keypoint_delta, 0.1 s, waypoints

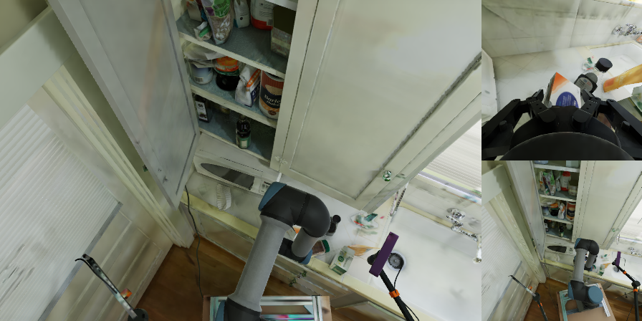R 316 1565 506, 63 68 37, 62 -15 -77, 85. Camera 1729, 0 89 45, 100 0 0

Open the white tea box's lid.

R507473482513501496503500478
